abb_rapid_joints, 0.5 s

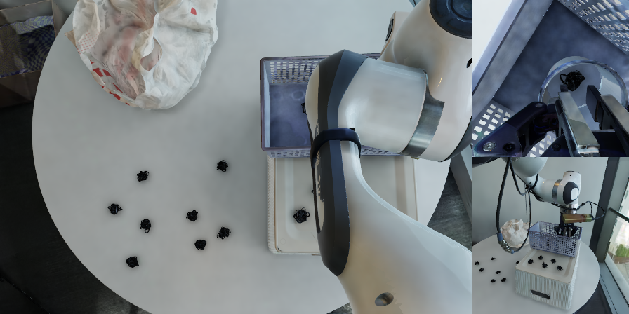R joints -23 31 7 -89 -4 119 -49, 663 -210 212, 0 1 -100, -54 84 1, 25. Camera 447 -10 933, 19 6 -98, -2 -100 -7
MoveAbsJ [-23.4,30.6,6.9,-88.5,-3.6,119.1,-48.8], vmax, fine, tool0;
g_MoveTo 25.4;

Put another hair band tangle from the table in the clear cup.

MoveAbsJ [-22.5,26.2,7.3,-88.7,-3.6,115.0,-45.4], vmax, fine, tool0;
g_MoveTo 25.6;
